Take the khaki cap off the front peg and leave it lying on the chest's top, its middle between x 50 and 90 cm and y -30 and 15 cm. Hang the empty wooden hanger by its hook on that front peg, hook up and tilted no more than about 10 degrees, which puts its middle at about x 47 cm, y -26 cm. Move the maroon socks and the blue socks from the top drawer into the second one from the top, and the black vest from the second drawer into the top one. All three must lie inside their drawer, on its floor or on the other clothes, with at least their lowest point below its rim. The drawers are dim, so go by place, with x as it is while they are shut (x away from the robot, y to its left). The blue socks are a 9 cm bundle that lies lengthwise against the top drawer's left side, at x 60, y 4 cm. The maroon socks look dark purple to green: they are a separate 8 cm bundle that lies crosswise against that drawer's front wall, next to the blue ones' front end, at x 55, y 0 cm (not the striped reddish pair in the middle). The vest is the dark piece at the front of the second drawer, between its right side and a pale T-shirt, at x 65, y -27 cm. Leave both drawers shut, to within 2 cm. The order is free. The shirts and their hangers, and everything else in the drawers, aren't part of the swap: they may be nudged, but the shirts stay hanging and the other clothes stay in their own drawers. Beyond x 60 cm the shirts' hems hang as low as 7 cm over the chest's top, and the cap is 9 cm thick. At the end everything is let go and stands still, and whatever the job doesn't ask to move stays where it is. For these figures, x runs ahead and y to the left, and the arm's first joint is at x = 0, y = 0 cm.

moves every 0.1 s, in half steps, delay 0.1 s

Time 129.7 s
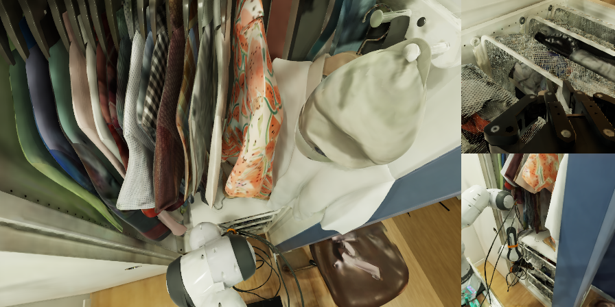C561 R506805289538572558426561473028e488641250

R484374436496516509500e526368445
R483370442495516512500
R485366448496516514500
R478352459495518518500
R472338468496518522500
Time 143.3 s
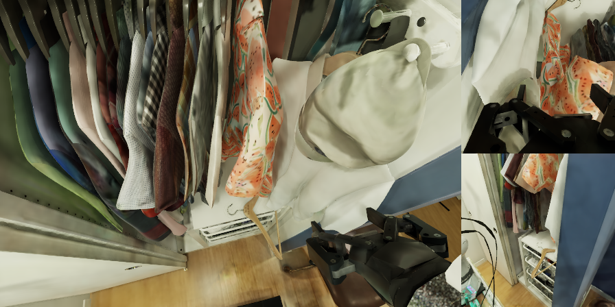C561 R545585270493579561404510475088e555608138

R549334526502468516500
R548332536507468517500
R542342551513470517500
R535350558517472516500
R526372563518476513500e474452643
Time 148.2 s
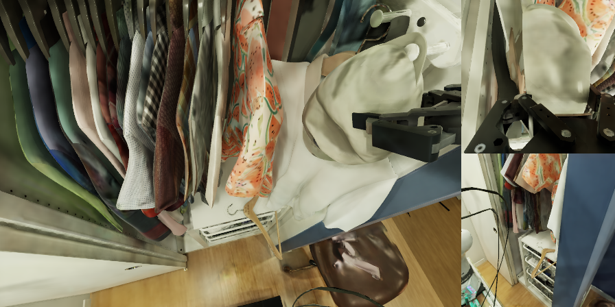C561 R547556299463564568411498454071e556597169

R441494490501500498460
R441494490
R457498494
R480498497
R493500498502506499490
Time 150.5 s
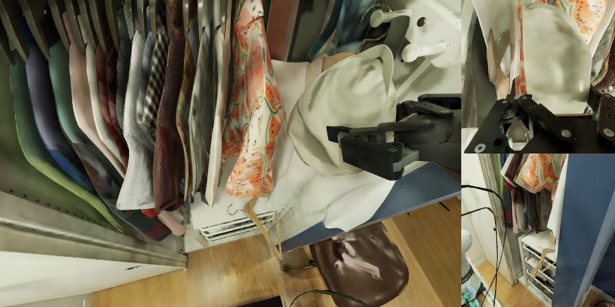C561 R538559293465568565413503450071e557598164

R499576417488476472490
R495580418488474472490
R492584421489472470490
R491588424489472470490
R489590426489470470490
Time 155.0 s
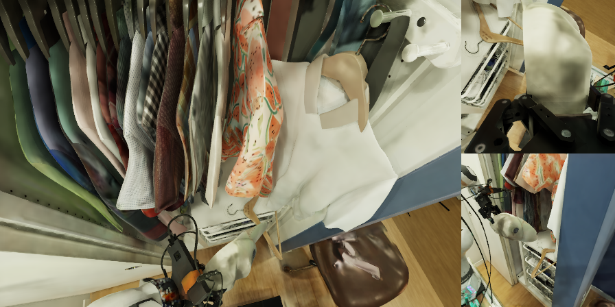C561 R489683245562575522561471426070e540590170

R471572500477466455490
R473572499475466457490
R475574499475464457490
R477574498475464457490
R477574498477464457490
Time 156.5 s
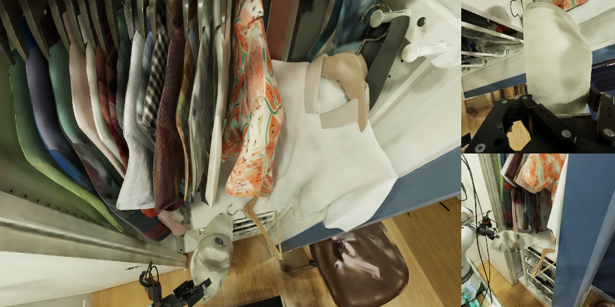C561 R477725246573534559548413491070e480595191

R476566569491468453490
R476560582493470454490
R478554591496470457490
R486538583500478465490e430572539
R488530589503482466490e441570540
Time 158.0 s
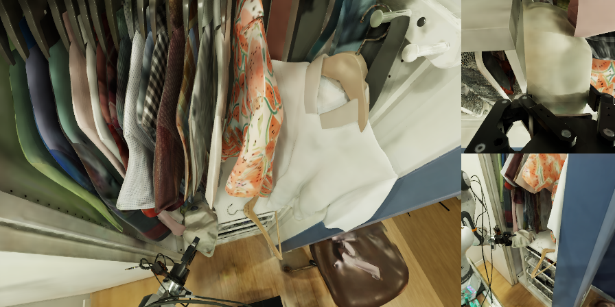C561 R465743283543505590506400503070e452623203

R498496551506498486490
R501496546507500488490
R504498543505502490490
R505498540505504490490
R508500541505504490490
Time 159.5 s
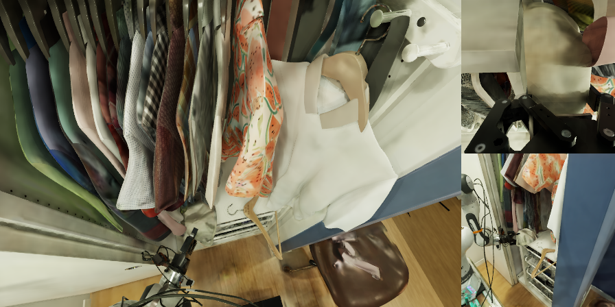C561 R464745292542501591501400500070e450628206

R502496499
R499494496
R497494497
R497494497
R497494497
R497496497
R496496495
R496496495
R499496496
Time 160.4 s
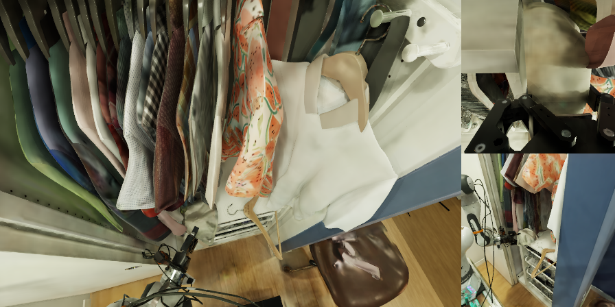C561 R464745292542500591500400500070e450629207

R501496496
R503498497
R503498497
R504498499
R504498499500502500518
R504498499500502500518
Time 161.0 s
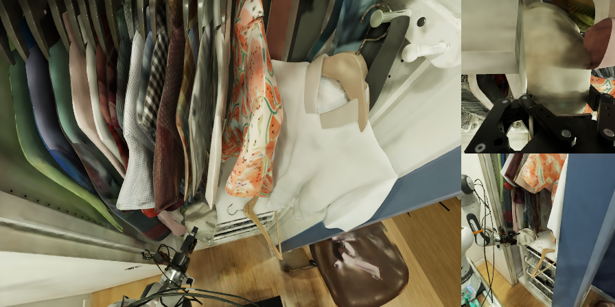C561 R464745292541499591500400499070e450629207

R504498499500500500518
R502498499498500501513
hold
hold
hold
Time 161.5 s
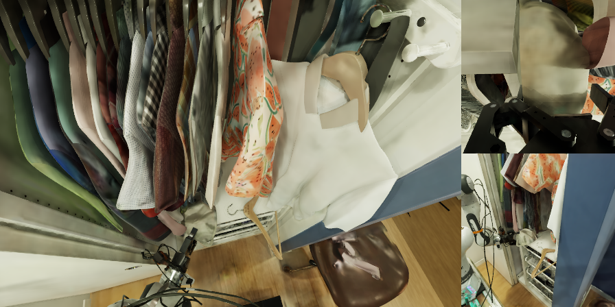C561 R464744292542499591500400499088e450629207

hold
hold
R500504500
R498504501
R498504501
R498512501
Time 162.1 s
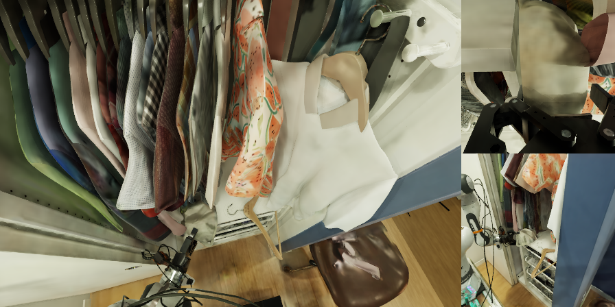C561 R464744292542500591500400500088e450628207

R498520501
R499518502
R499516502
R495518489
R490522474
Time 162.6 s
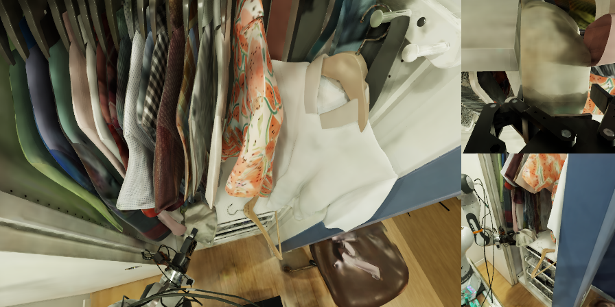C561 R464745292542501591500400501088e450628206

R488524460
R488524451
R489520447
R489516447508500498500
R494510435508500498500
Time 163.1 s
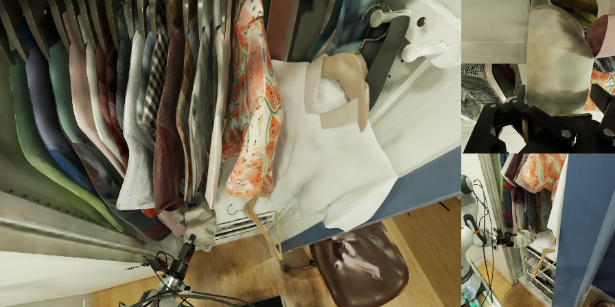C561 R462748284542503591500400503088e449629204

R499506430508500498500
R503502430508500500500
R504500449509498502500
R507498459509498502500
R508496464509500502500
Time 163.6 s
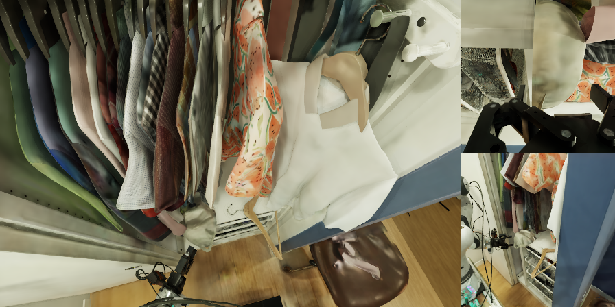C561 R461749273542503591499400504088e447629200

R509496466509500502500
R507496467509500502500
R506494469509500504500
R504494472507500504500
R505494474507500504500
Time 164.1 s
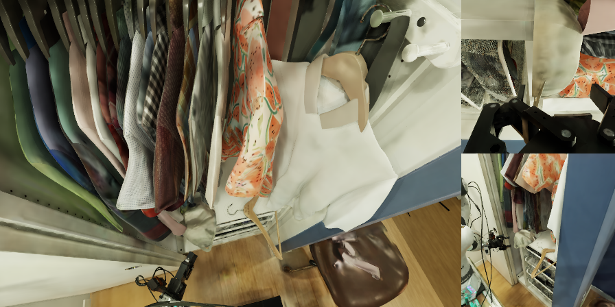C561 R462749268542502591499400503088e446629198

R503492474507500504500
R504492478507500504500
R503492482507500502500
R503492489507500502500
R504490491509500502500
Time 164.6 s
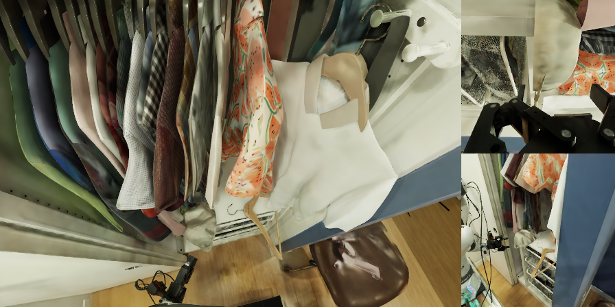C561 R462749266542502591498400503088e446629197

R502490493509500504500
R502492493507500504500
R500496494505500503500
R501498496
hold
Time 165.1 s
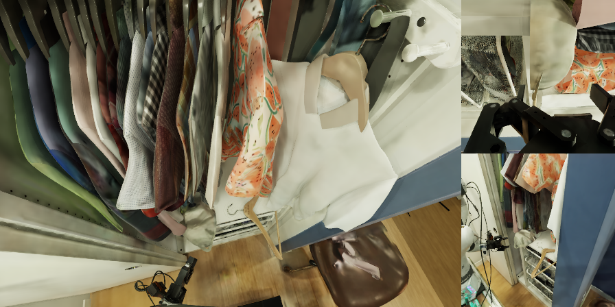C561 R462748265542500591500400501088e446629196

hold
hold
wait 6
R517476501498504515500
R532450501497508532500
R547424505497512547460
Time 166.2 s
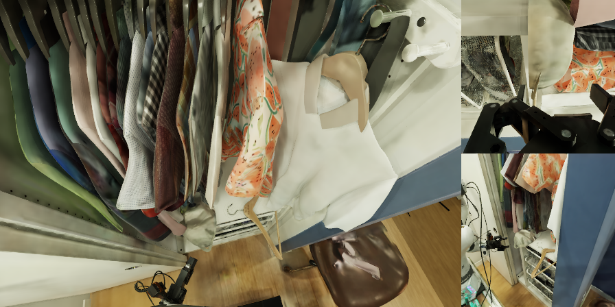C561 R463747264542500591504400498088e449625196

R557408511493514556460
R566404521492516560460
R570406526491514563467
R572414533493512562476
R573422537493510562485
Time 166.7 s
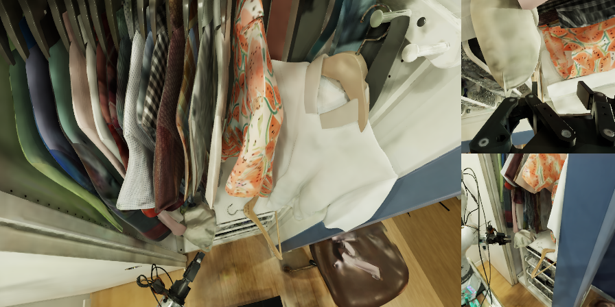C561 R473732268548514587535407495049e465607197

R575434543495510562494
R573444546497510563500
R575456551499510563500
R574464554501512562500
R553476539501508546500
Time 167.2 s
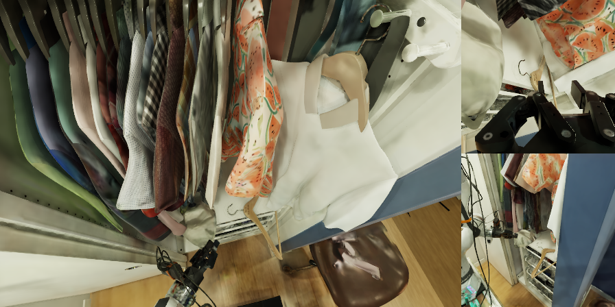C561 R487722278548529583565424489043e489593197

R551484541500508544500
R549490546503506545500
R541494540501504539500
R549498548501508541500
R553500554503508545500
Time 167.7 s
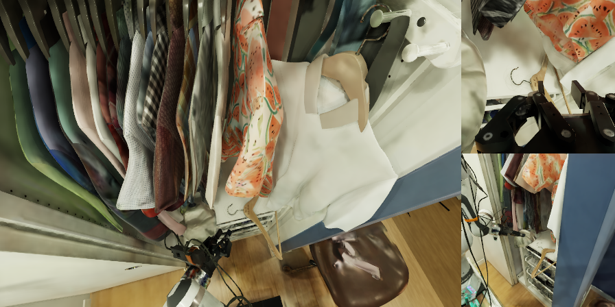C561 R496720287545538581579442483043e502589197

R543500548503508539500
R548508557501510539500
R545516564501512541500
R539518564503510539500
R544532566502512535500
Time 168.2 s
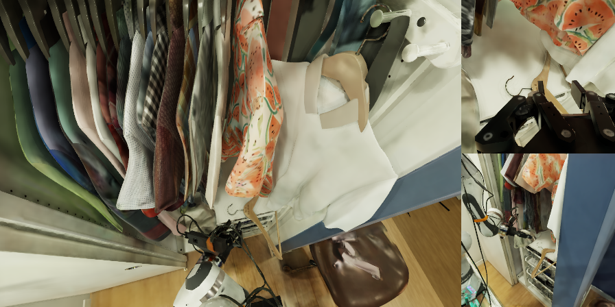C561 R506722296542545579589463474043e507588199

R544548566499514532500
R545564570497514532500
R534556561496510524500
R537562562496512522500
R539566564494514523500
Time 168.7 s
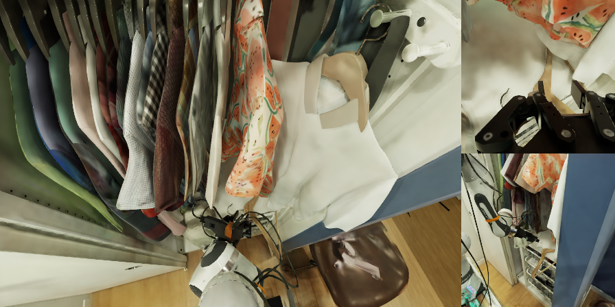C561 R514728305541552575591479465043e504592207

R545572568495514526500
R538562560496512522500
R540562559495512520500
R536558554495510518500
R532556553495510518500
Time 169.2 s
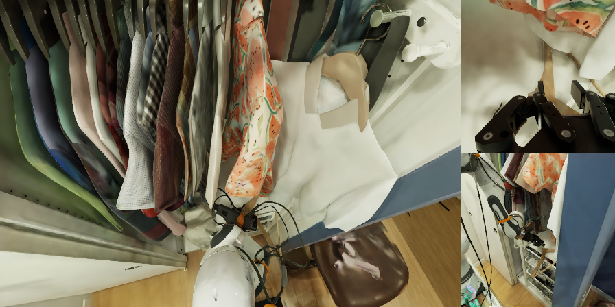C561 R521738313542557571589490456043e499598218

R528548546494508516500
R522544541494506514500e505536553
R516538535496504514500
R513532530495502512500
R512528526495502512500
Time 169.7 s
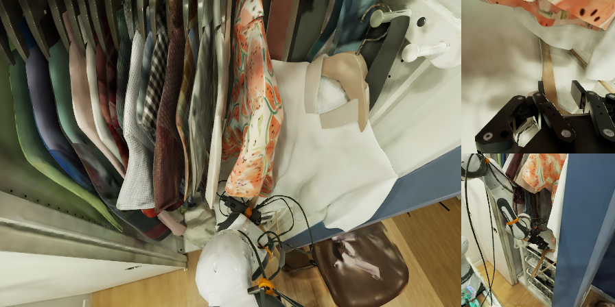C561 R526744319542561567586496450043e497603226

R509524524496500509500
R507522523496500509500
R506522521496500509500
R506520521496500509500
R505516517496500507500
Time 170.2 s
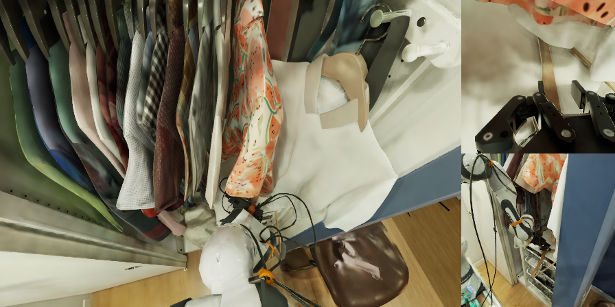C561 R528747322542562566585499447043e498606229

R504512513495498505500
R501510510495496505500
R500508508495496505500
R500508506497496503500
R500506506497496503500
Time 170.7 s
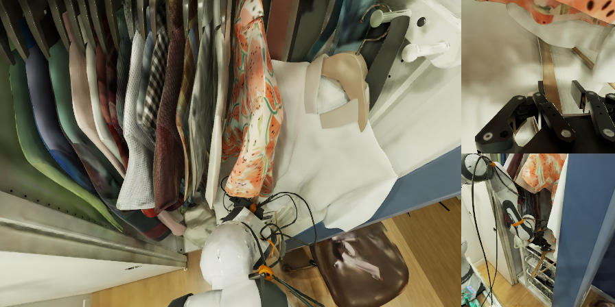C561 R528748322541563566585499447043e498607230

R500506506
R499504504
hold
hold
hold
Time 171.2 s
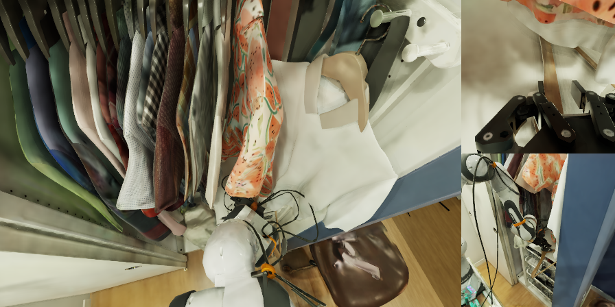C561 R528749323540565565586500448043e499607231

hold
hold
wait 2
R512500519500496500500
R522502541500492500500
R528512554500492500500
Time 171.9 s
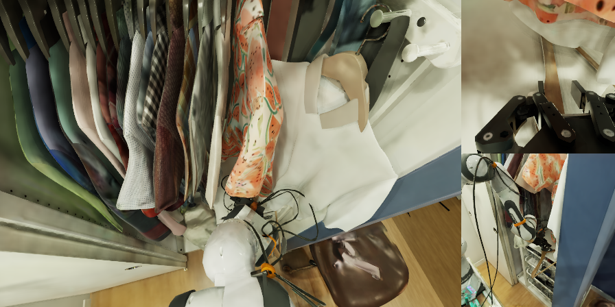C561 R529748325538564566587500450043e499608232

R531522558
R520524540
R512530534
R507530531
R506526527
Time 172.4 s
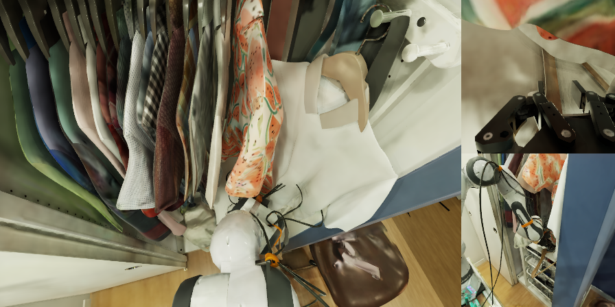C561 R533751332537564567588499452043e501612237

R507524525
R509520523
R508518521
R504512515
R501508510
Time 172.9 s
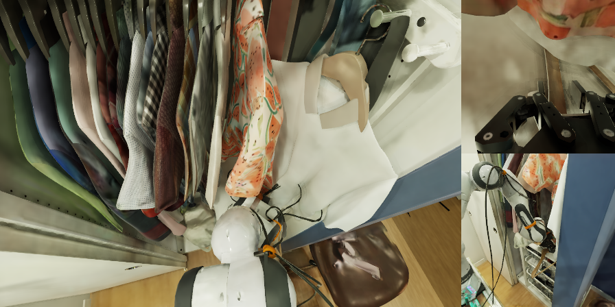C561 R535755335537564567588499452043e501616240

R500504506501500502460
R499502504501498502460
R499500504500500500460
R501500502500500500469
R500500500500500500477
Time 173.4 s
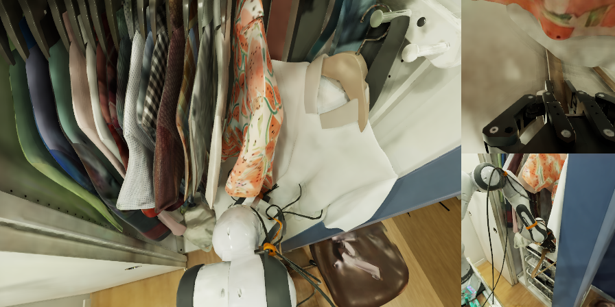C561 R535755336536564567588500452022e501617241

R500500500500500500477
R500500500500500500477
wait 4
R500490500
R500480500
R500480500
R502480499
R503480497
R503480497
R503482497
R503482497
R503482497
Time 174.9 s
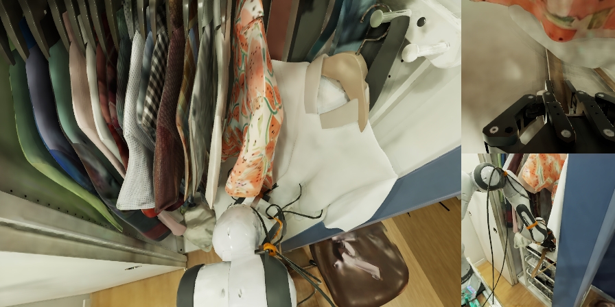C561 R534755337536565567588501452022e501617241

R505486495
R504490493
R502496491
R500500492
R498502494
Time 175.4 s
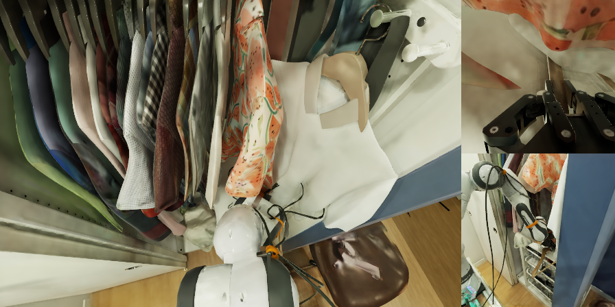C561 R535753337536565567588500452022e502616240

hold
hold
hold
hold
hold
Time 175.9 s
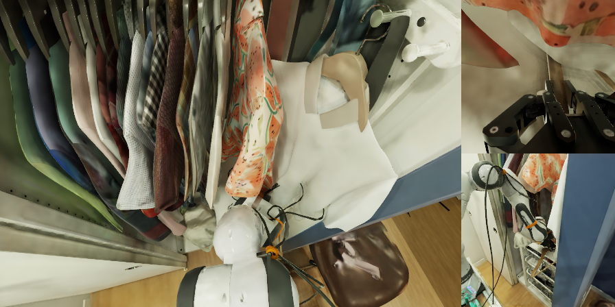C561 R535753336536565567588500452022e502615240

hold
hold
hold
hold
hold
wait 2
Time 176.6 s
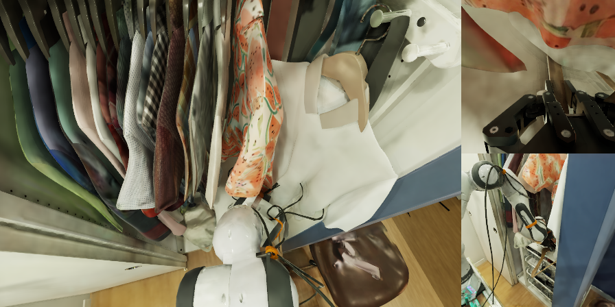C561 R535753336536564567588500452022e502615239

R490494480499500511490
R481488462498502523490
R468480447499502532490
R460474439497504540490
R454466434498506542490
R451460431496508543490
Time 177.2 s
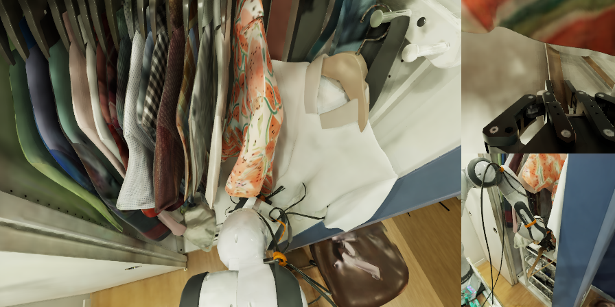C561 R530751329528570566586512451022e505610235

R444456429496512543490e558440440
R437454426496516543490e552442435
R436452429497518540490
R436448431495522535490
R433446432497526532490
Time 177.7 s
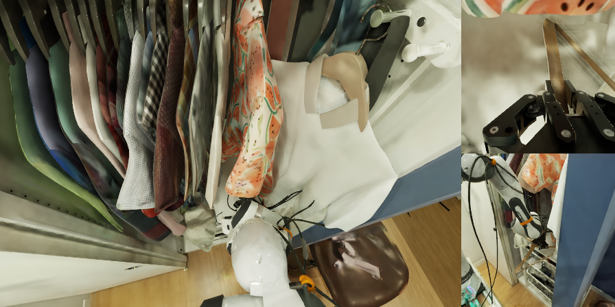C561 R519745317517576562577529443022e511601226

R429446433496526530490
R443456448496518522490
R436446443497526520490
R430436437498536515490
R441424432504544507490
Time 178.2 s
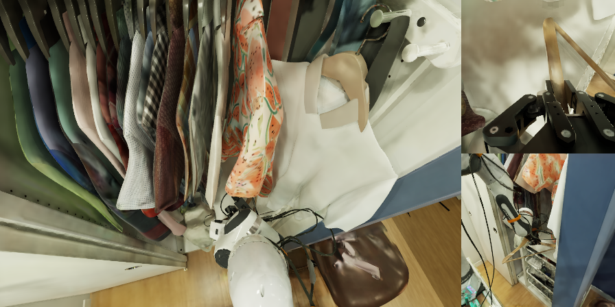C561 R507738307517580557560538429022e511594214

R457416431512546497490
R494414437518546484490
R522416446523542479490
R543416454526540474490
R554416464528538473490
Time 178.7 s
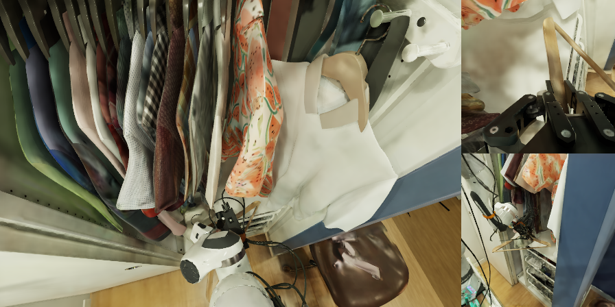C561 R505726297541572556541540418022e511588199

R559414466532538474490
R557410467537538477490
R557406465540536478490
R555402461542536480490
R557398459543536483490
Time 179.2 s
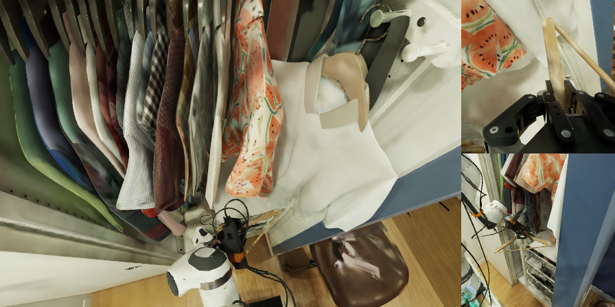C561 R518712289567552554529548417022e514586188

R556394457546536485490
R558388454546536487490
R558382450549536488490
R559376446549536488490
R561374443549534490490
